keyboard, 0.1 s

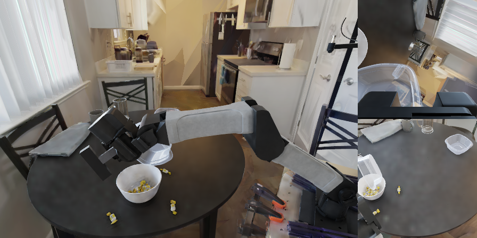R -151 274 552, -39 29 87, -50 -86 7, 16. Camera 560, 0 41 91, 100 0 0

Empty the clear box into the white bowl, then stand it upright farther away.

> d8 r6 w8 k2 e1 j2 x4
